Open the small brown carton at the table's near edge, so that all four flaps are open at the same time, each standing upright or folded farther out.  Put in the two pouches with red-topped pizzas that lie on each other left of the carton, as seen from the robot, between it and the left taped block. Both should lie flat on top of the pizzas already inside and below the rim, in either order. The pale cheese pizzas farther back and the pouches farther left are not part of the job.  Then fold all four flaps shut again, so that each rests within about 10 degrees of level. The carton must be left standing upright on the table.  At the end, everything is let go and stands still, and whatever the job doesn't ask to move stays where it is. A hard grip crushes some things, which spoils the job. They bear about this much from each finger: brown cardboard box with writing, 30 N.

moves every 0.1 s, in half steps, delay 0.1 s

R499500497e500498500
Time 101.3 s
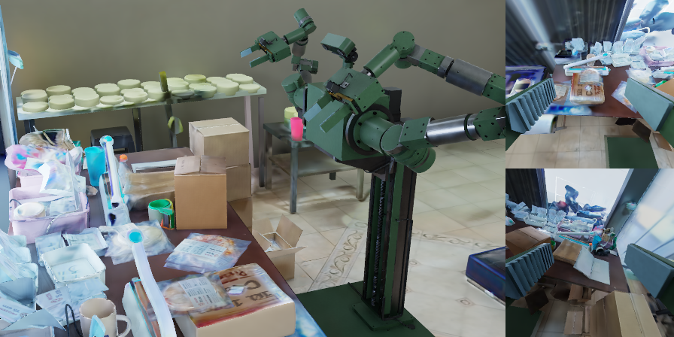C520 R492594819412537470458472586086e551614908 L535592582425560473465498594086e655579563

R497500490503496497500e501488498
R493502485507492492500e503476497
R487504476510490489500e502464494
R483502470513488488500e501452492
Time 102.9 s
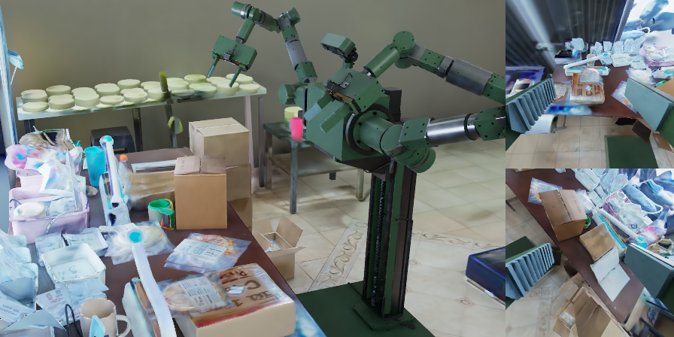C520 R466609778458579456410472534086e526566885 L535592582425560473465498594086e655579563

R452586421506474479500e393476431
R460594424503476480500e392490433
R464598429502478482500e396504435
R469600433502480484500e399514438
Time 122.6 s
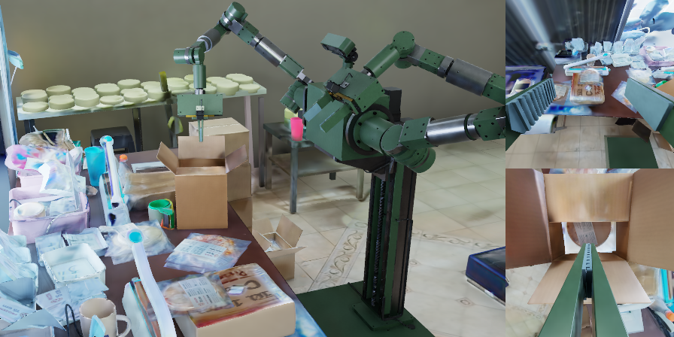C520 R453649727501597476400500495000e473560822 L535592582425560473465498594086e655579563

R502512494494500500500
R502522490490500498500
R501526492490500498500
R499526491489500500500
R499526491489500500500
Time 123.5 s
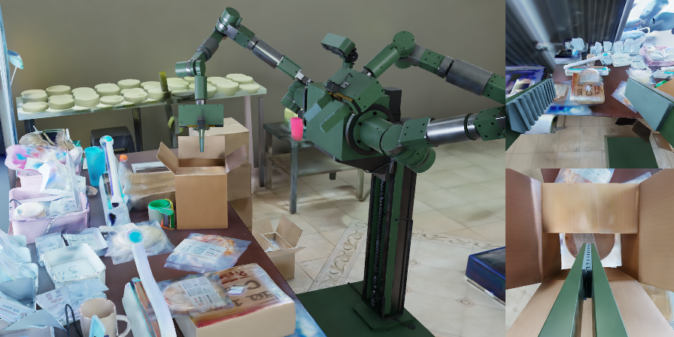C520 R454658722502592461400500494000e469566827 L535592582425560473465498594086e655579563

R501526492490500498500
R499526491490500498500
R500526489489500500500
R502526490489500500500
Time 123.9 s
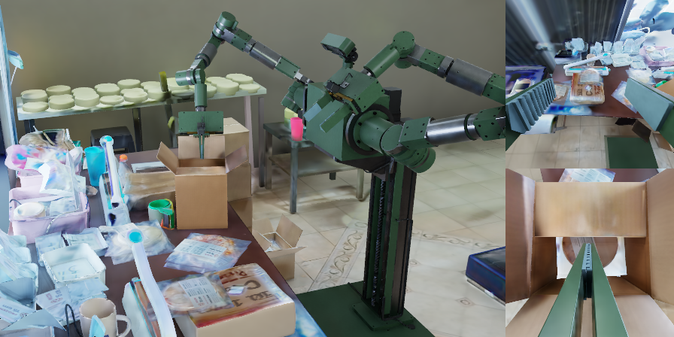C520 R454664719502589454400500494000e466571830 L535592582425560473465498594086e655579563

R501522492492498499500
R500524494
R500526494
R500528494
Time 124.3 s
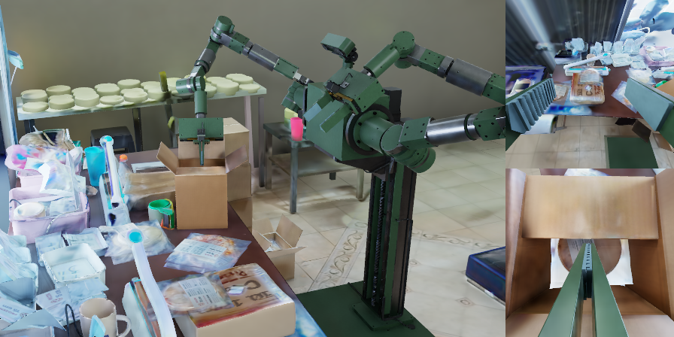C520 R454669718503586449400499494000e464574830 L535592582425560473465498594086e655579563

R501522496
R501512492
R501506485
R502484484
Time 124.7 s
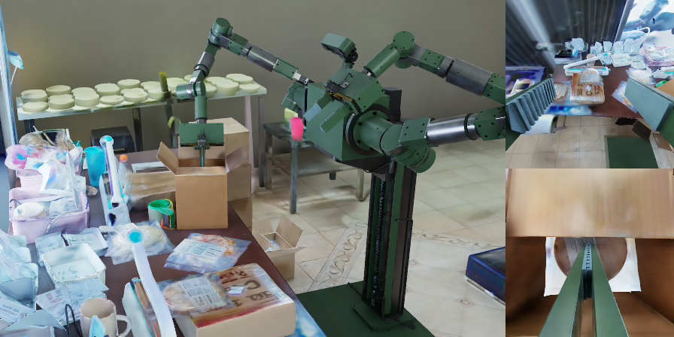C520 R455673716503586450400500493000e462576828 L535592582425560473465498594086e655579563

R501464481
R502454477
R502448471
R503452456
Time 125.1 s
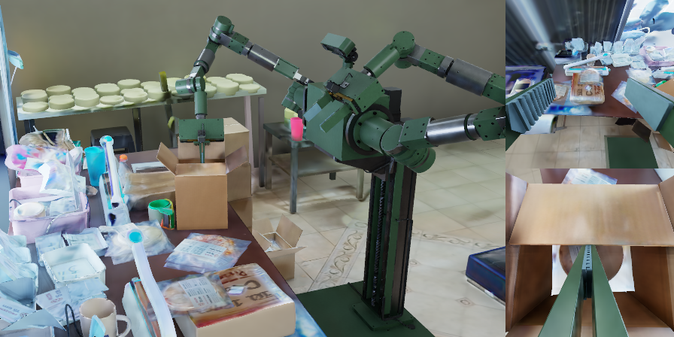C520 R455666713503587450400500493000e463573825 L535592582425560473465498594086e655579563

R505458446
R504474455
R503490467
R503496474
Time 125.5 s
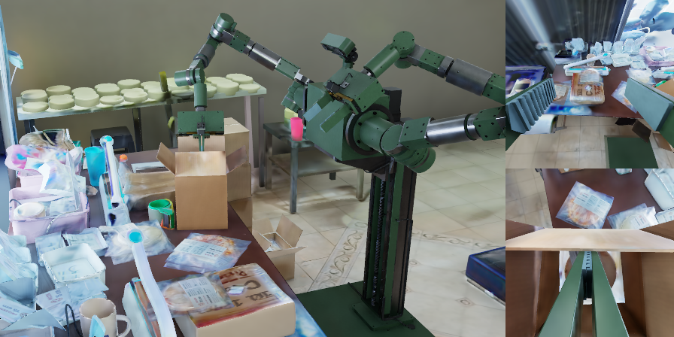C520 R455658703503586450400500493000e464570817 L535592582425560473465498594086e655579563

R501494473
R501494473
R503494474
R503500474
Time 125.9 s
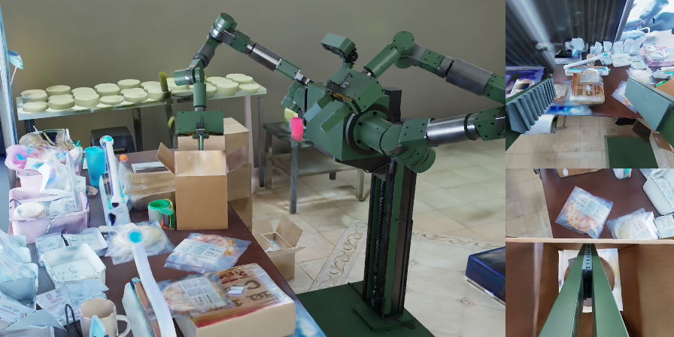C520 R455657697503586450400499493000e464570812 L535592582425560473465498594086e655579563

R503506474
R503508474
R501506473
R501506473
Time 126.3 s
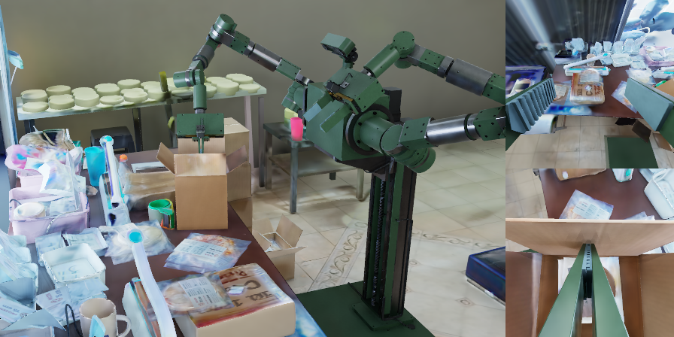C520 R456658691503587450400499493000e464570806 L535592582425560473465498594086e655579563

R502506482
R502508484
R501514479
R502516477
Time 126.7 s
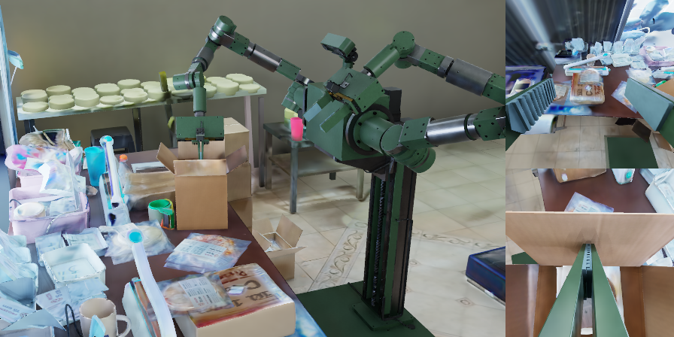C520 R456659687503586450400499493000e464571802 L535592582425560473465498594086e655579563

R504516478
R503510486
R500482511
R498458529
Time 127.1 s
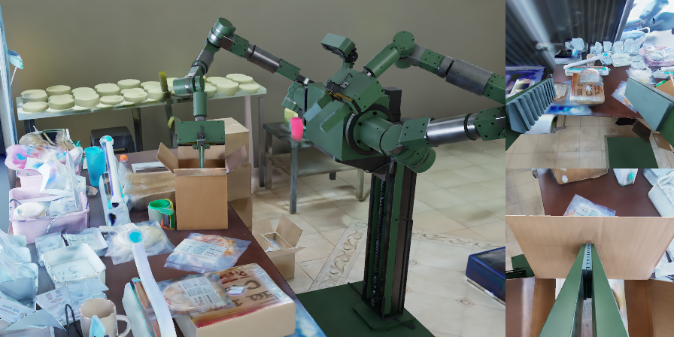C520 R457661684503587450400500493000e463572799 L535592582425560473465498594086e655579563

R496448535
R496448535
R496454541
R496458545
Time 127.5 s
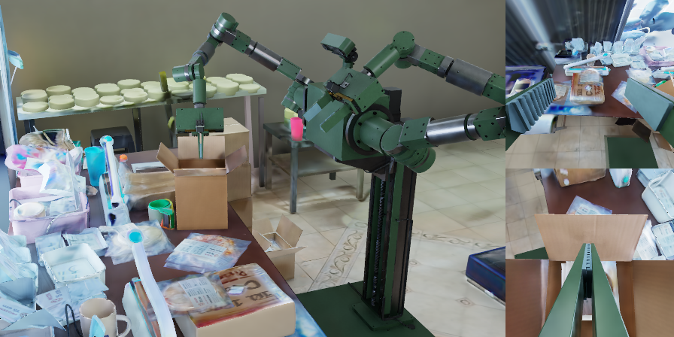C520 R456651691503587450400500493000e466568806 L535592582425560473465498594086e655579563

R494458545
R494458545
R497476526
R499494508
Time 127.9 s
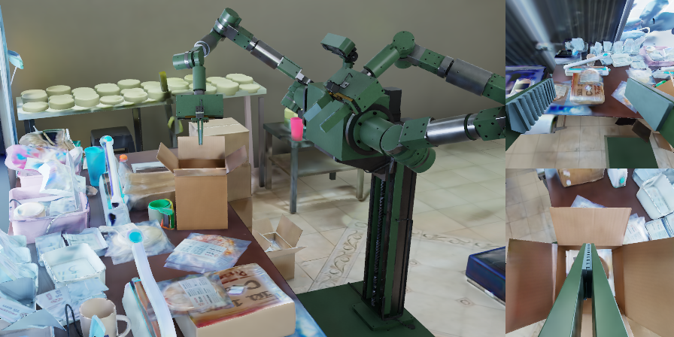C520 R455643700503586450400500494000e468565816 L535592582425560473465498594086e655579563

hold
hold
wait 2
R492498516e505498517
R476492559497502501500e515492559
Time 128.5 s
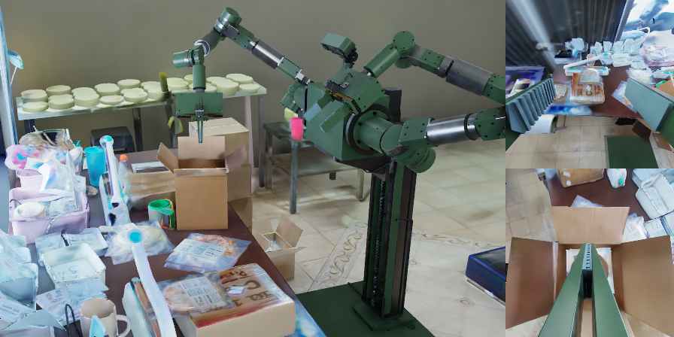C520 R455642701503586450400500493000e469565820 L535592582425560473465498594086e655579563

R465488613495502502500e531488609
R465486649493502502500e547492645
R475486663487504500500e563506661
R495490655482502498500e573520663
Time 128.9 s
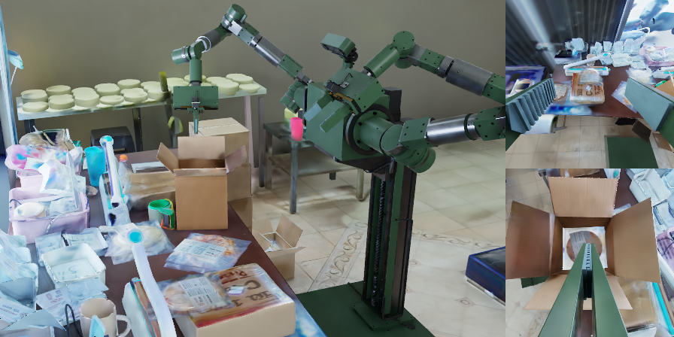C520 R449640726502584446400498493000e476564841 L535592582425560473465498594086e655579563

R510496631480502497500e570532642
R516500595482502496500e558536608
R515502552489500496500e534526564
R505500521e515512524
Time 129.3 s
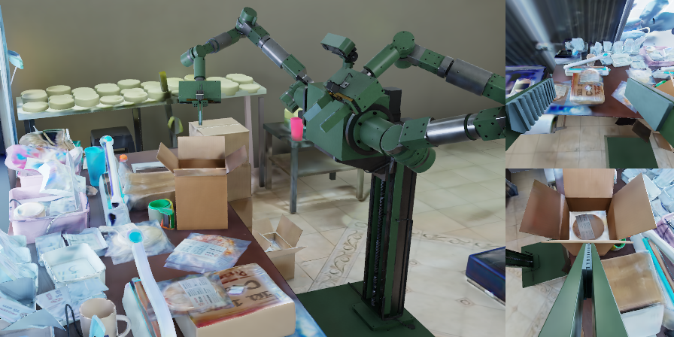C520 R451640751504577436400500494000e488569867 L535592582425560473465498594086e655579563

R501500504
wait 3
L498500499e498498499
L495500496497502497500e495492502
L490498492492504493500e488482504
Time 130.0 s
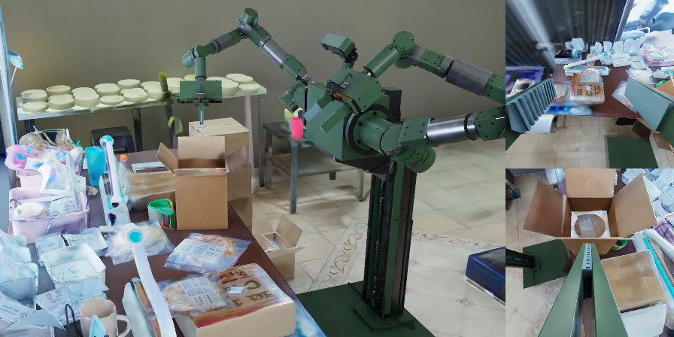C520 R452640752504576436400500494000e490570870 L535592581425561473465499594086e655578563

L483498489489506490500e481474506
L478500485486508486500e474468508
L471502485483510483500e465462509
L464502487482512479500e454456509
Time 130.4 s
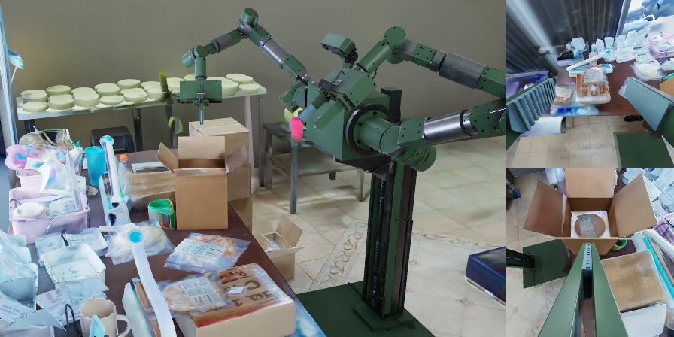C520 R452640752504576436400500494000e490570870 L530591579429564471471510595086e650573564

L455506488481516476500e443452509
L446510491477520475500e433452508
L439516499476524472500e421452507
L430524506477528468500e406456506
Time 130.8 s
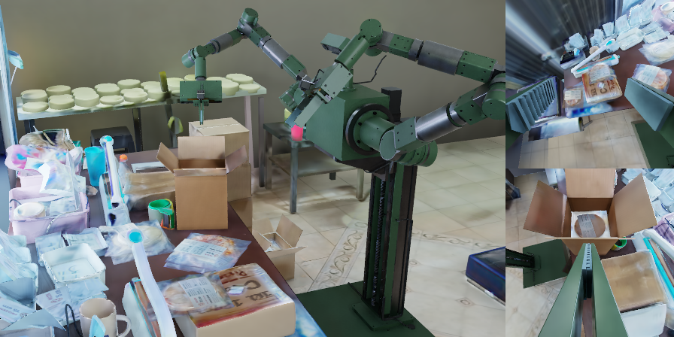C520 R452640752504576436400500494000e490570870 L520592577436571469488530595086e637563566

L421534514477532468500e394462506
L413544522478536467500e385470505
L409556533481542465500e373480505
L405570544483546464500e364496504
